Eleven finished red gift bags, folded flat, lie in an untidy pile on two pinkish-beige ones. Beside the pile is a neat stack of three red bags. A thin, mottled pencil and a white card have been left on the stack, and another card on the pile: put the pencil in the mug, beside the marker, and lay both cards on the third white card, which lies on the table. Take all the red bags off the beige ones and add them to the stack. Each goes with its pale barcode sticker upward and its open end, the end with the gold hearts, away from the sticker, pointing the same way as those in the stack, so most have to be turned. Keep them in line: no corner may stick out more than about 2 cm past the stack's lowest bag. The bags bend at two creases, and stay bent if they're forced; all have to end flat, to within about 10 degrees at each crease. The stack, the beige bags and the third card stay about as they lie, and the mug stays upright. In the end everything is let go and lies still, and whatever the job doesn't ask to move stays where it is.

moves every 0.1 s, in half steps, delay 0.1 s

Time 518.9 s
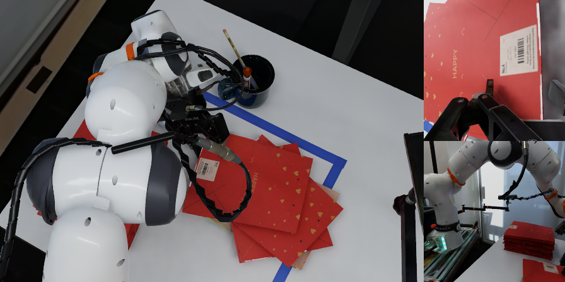C566 R499805373539568438426564523067e461690318

R506504508502492502460
R506504508502492502460
R506504508502492502460
R508506504500492502460
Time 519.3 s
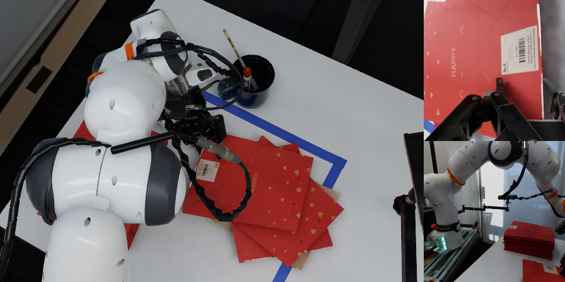C566 R499804374540568438426563523044e461690318

R510514500500492502460
R512518498500492502460
R512518498500492502461
R512518498500492502461
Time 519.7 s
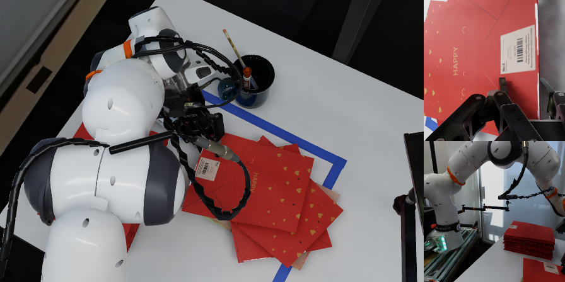C566 R499803374540568439426563523040e461689317

R512518498500492502490
R512518498500492502490
R512518498500492502490
R512518498500492502490
R506482502500492502490
R498448508500492502490
R506406504500492502490
R514374500498494502465
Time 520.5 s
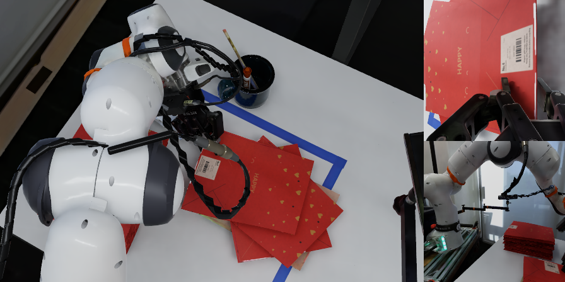C566 R498800375540569439426563523032e461688316

R530354489498494502471
R542346479498496502477
R559350471498496502483
R571358463496496502489
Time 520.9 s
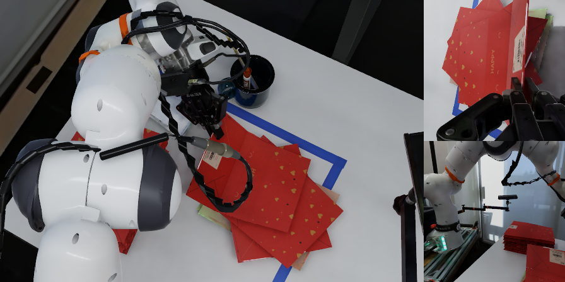C566 R502781377541569440426563523011e461679312

R587370456496496502491
R597380452496496500491
R573378461496494500491
R545370469496494498491
